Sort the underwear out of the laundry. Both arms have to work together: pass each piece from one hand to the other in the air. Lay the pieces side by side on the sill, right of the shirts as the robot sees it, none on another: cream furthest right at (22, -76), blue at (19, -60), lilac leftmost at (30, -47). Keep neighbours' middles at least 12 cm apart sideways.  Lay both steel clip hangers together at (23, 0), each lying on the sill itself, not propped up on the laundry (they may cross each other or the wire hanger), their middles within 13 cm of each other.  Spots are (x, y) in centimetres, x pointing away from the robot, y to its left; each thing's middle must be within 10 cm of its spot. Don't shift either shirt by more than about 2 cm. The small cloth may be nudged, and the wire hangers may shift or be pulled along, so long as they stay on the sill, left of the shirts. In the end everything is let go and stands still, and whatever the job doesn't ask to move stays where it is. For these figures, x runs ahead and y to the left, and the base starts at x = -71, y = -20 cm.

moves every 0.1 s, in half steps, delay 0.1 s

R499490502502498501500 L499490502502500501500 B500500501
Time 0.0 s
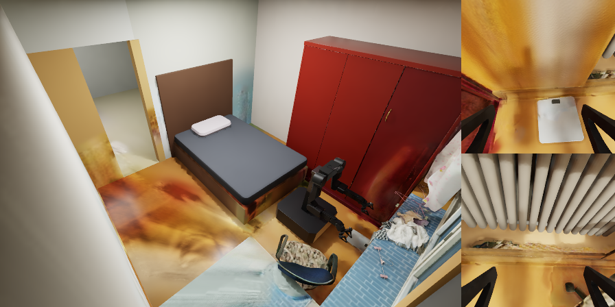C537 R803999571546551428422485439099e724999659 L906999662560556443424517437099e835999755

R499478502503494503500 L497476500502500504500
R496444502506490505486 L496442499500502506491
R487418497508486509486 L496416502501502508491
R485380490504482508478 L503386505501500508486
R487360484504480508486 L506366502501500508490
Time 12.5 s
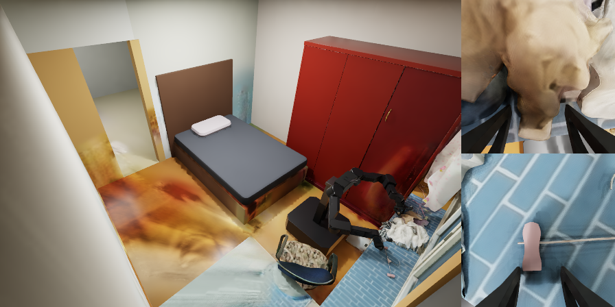C537 R828959514550585482467499406045e730926550 L921958600519588457418491444061e927917692

R533504506
R500500500500500500500 B500500500
R500500500
hold
hold
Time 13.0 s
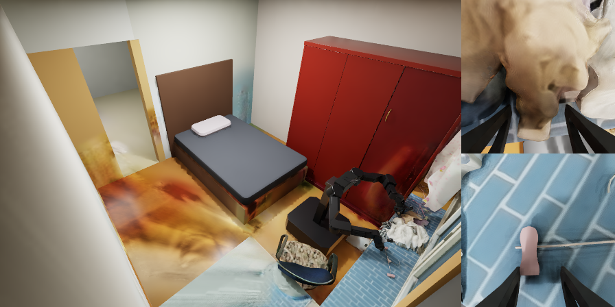C537 R828959514550585481466499406045e731926550 L921958599519588457418491444061e927917692

hold
R502494504
R503488505
R511482509500498500500
R518474512501494498500
R527478514501492496500
R531484509498494496500
R531488509498494496500
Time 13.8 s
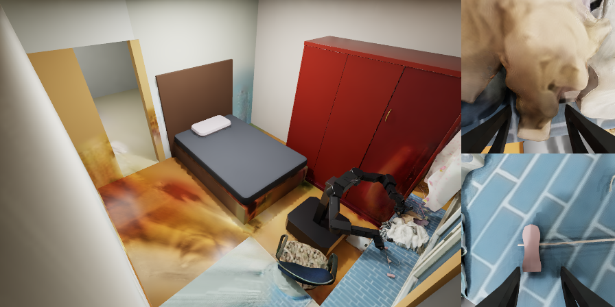C537 R828959515549586483467500406045e731925550 L921958599519588457418491444061e927917692

R528492507498496496500
R524498502e515490494
R522500502e515490494
R519498502
R517500504
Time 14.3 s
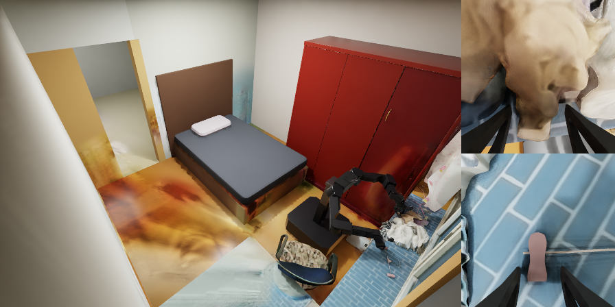C537 R830959515550585483468499405045e733925550 L921958599519588457418491444061e927917692

R517500504
R517500504
R517500504
R516500505
R513500506
R511500506
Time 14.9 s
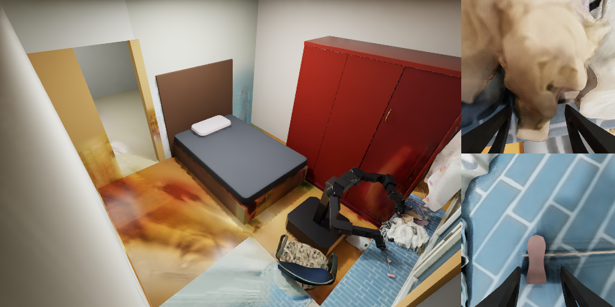C537 R831959515550585482468499405045e733925549 L921958599519588457418491444061e927917692

R509500505
R508500506
R506500505
R503500505
R505500504
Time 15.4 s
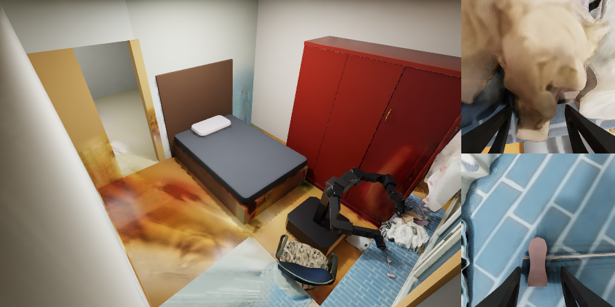C537 R832959515550585483468499405045e734925549 L921958599519588457418491444061e927917692

R503500502
hold
hold
hold
R500500500500500500460 L500502500500500500460
R500500500500500500460 L500500500500500500460
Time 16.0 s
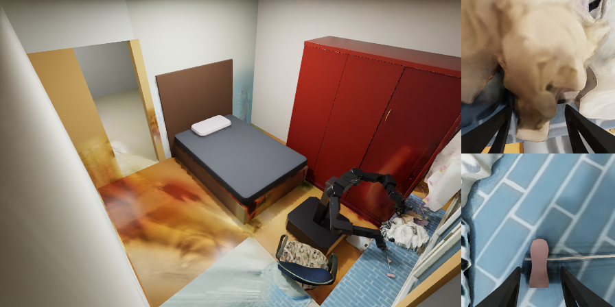C537 R833959515551585483469500405025e734925549 L921958599519588457418491444042e927917692

R499502502500500500470 L500502500500500500460
R496500499500500500482 L500502500500500500463
R494500498500500500482 L499502502500500500463
R495500496500500500482 L500502500500500500463
R495500496
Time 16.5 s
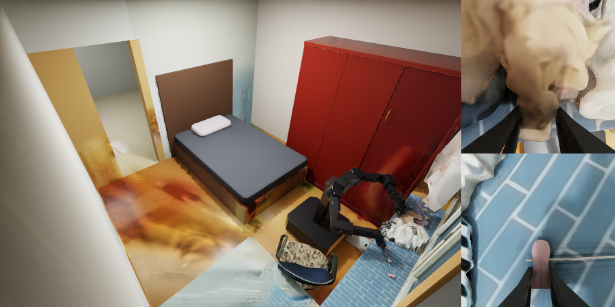C537 R833959516551584484470500405019e734925549 L921958599519588457418491444038e927917692

R495498496
R483480489500506500490 L500482500
R472458480500510500490 L499462502
R457454468498512499490 L497434495498508496490
R444452458495514496490 L492424491498514496490
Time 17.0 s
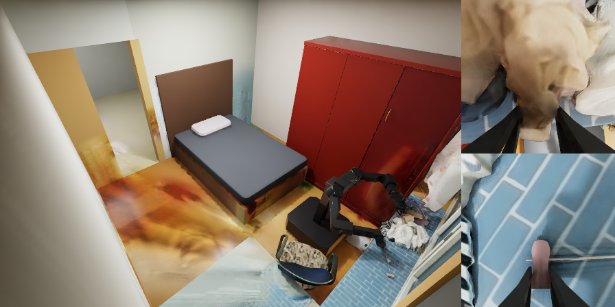C537 R830956514549585483466501406019e732924550 L921952599519588457416491446038e927914692

R438460456497516498490 L489424491498514496490
R438472456497514498490 L484428488498518496490
R439478454497514498490 L477432484498526496490e496448499
R452486461498512499490 L486450486497518498490e496454502
R449488462498512499490 L487450482498520493490
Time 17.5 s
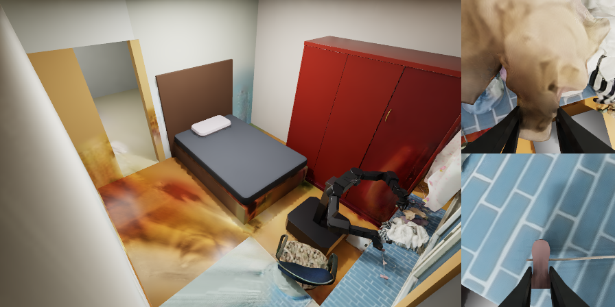C537 R817953505547585478457501410019e724920552 L916934596513587452407494464038e927903692

R443490459498512499490 L473456476501530496490
R449490464498512499490 L479466478498520496490
R444492461498514499490 L478468470497520495490e492466481
R440494460498512499490 L468470459499532494490e490464474
R426494451498516499490 L466468447499534492490
